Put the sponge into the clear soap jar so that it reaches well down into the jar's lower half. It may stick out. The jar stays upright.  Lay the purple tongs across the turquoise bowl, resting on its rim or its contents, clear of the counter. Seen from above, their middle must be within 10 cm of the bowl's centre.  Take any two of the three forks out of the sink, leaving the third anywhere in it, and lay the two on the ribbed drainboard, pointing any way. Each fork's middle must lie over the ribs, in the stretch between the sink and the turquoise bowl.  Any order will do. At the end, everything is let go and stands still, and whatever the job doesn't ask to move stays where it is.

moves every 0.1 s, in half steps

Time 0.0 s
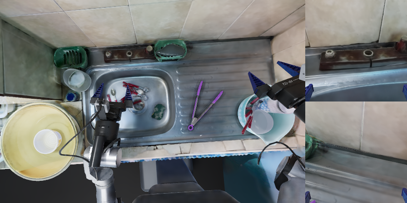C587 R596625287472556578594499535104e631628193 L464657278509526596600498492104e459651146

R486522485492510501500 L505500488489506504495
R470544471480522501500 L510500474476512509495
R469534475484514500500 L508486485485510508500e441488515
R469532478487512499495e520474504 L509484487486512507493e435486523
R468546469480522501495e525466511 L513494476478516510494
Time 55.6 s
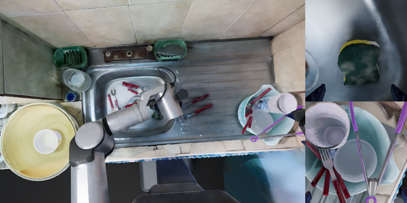C587 R626630234530594516549500413102e643553171 L512701250498600493591499458076e460617226

L495520496497496503500
L495516496
L498508496
L498506496
L500504494
L500504494
L500504494
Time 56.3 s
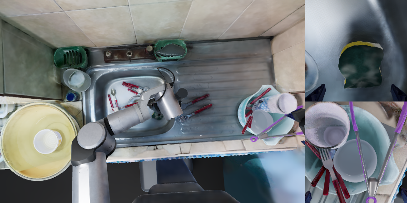C587 R626630234530594516549500413102e643553171 L512703250497600493591500460076e461618226

L500504497
hold
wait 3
L501530498500496500500
L504560498500494500500
L502560494497494500500
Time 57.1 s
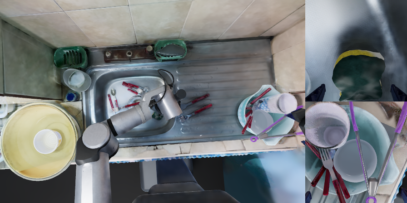C587 R626630234530594516549500413102e643553171 L513710249497600492592499462076e463621225

L500538497
L499526502
L500514500500500500460
L500504500500500500460
L500500500500500500473
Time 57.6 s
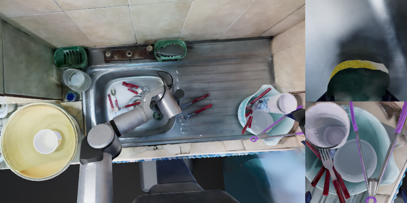C587 R626630234530594516549500413102e643553171 L513715249497600492593499463049e465623224

L500500500500500500487
L500500500500500500487
L500500500500500500487
L499458502
L499418502
L491404513511494499490
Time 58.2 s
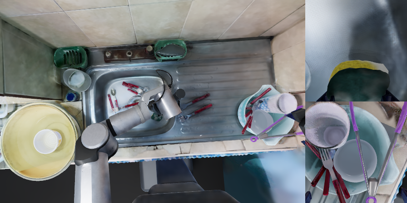C587 R626630234530594516549500413102e643553171 L511706248497600491594500465049e461620225

L483410517520488502490
L469420518523484504490
L463424521529480504490
L456428520530478505490
L456430517529478504490
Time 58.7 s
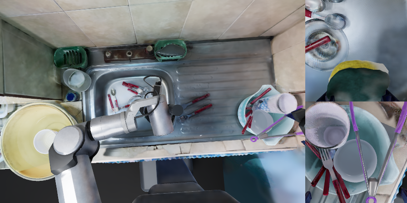C587 R626630234530594516549500413102e643553171 L501688251492599512599510486049e447612225

L450430520529478504490
L445432521529478504490e452444497
L436432521530478505490e449436495
L429432523530480505490
L425434525530478505490
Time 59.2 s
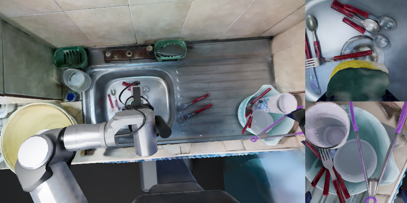C587 R626630234530594516549500413102e643553171 L483672256483593533598514512049e433601221

L425436525530476505490
L422438522527476505490e456438477
L421440521527478505490e457432476
L422434525529478507490
L424436523527476505490
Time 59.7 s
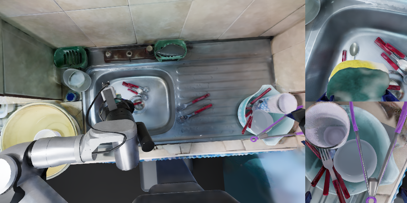C587 R626630234530594516549500413102e643553171 L464660260470583548593513535049e423590215

L422436525530476505490
L422436525530476505490
L422440519527476505490e474452466
L420440518527476505490e477452466
L422434522530476505490
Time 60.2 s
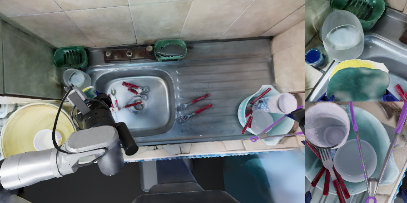C587 R626630234530594516549500413102e643553171 L441643266453566558580504560049e415580206

L422436522530476505490
L456460514517486505490
L488486505
L500494503
L500494503
L500494503
L500494503
L502494501
L502494501
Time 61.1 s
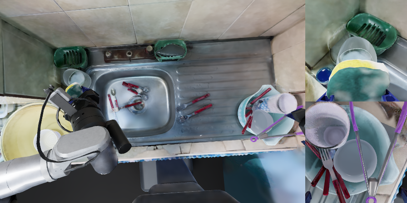C587 R626630234530594516549500413102e643553171 L433637268446559560574500567049e413578202

hold
hold
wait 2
L480498523503500503490
L458496545508500507490
L444498552511498509490
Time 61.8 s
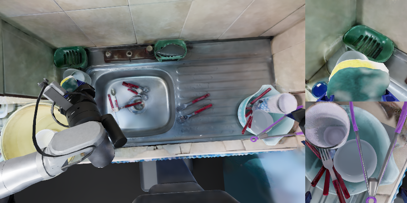C587 R626630234530594516549500413102e643553171 L430635274445555563575499566049e412577201

L462508525503498505490
L462510525502498507490
L454506540506500508490
L445506545506498508490
L459508525503498505490
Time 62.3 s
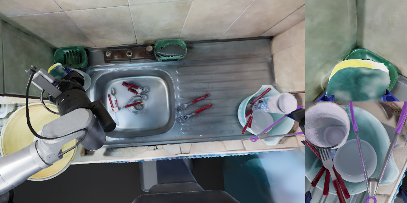C587 R626630234530594516549500413102e643553171 L418633285442546567575498566049e412578200

L461520527505498507490
L454530537506498508490
L462530525502498507490
L485550502
L502572489
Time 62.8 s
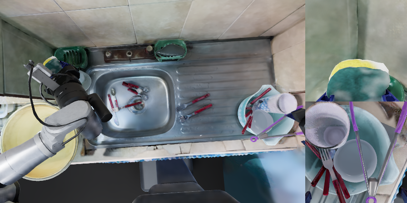C587 R626630234530594516549500413102e643553171 L412639292440539569575498566049e412582202

L503584481
L499560486
L499550486
L501548487
L499548486
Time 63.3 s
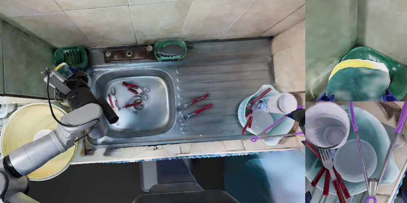C587 R626630234530594516549500413102e643553171 L414650290440539569575498566049e414589204

L496542486
L496544483
L497550479493498499490
L497554476490498499490
L498534487
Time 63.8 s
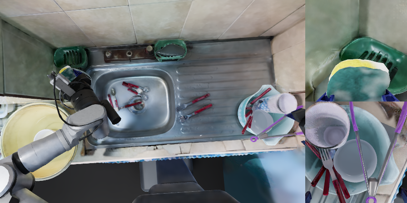C587 R626630234530594516549500413102e643553171 L414656289439540569575499566049e415592205

L498524493
L498526490
L498522490
L497518492
L498512493
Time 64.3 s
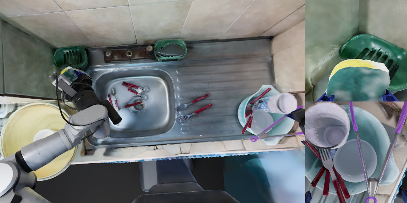C587 R626630234530594516549500413102e643553171 L415659289439540569575499567049e415594206

L498512493
L498512493
L497512492
L497508495
L498504499
hold
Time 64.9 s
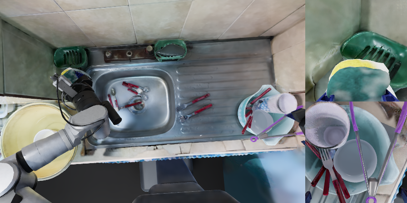C587 R626630234530594516549500413102e643553171 L414660288439541568575500567049e415594205

hold
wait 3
L500500500500500500515
L500500500500500500515
L500500500500500500510
hold
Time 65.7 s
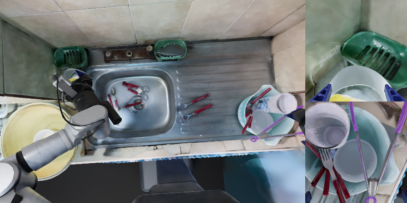C587 R626630234530594516549500413102e643553171 L414660288439541568575500567062e415594205

hold
hold
hold
L511470488
L520438477497500497500
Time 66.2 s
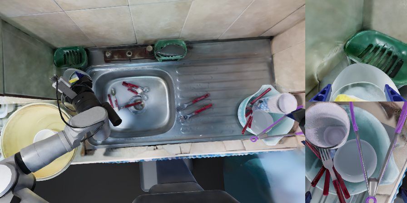C587 R626630234530594516549500413102e643553171 L415658285439542567574501567062e414592204

L542418465489502488522
L559412454485502481522
L568414450484502478532
L566414449484502478521
L540442476492502488511
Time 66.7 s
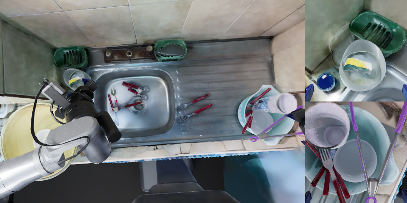C587 R626630234530594516549500413102e643553171 L427641272447562558574500567102e411578200

L514470502
L503492503
L502490504
L502490504
L502492504
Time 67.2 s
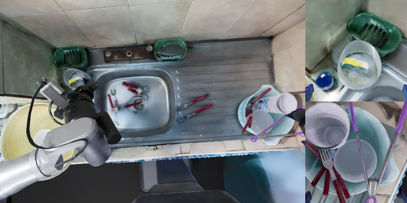C587 R626630234530594516549500413102e643553171 L428639271448562558574500567103e411576199

L502494504
L502496501
hold
hold
hold
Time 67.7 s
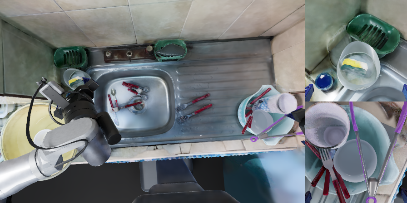C587 R626630234530594516549500413102e643553171 L428638272448562559574500567103e411576199

hold
hold
hold
hold
hold
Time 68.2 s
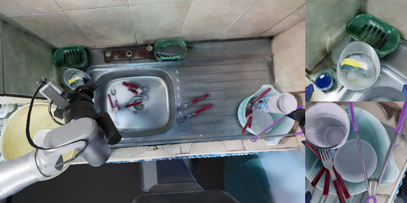C587 R626630234530594516549500413102e643553171 L429638272448562559574499567103e411576199

hold
hold
hold
hold
hold
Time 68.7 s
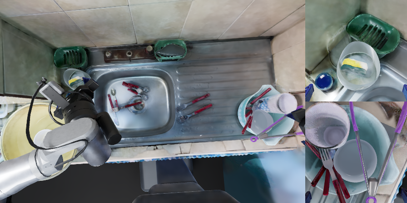C587 R626630234530594516549500413102e643553171 L429638272448562559574499567103e411576199

done
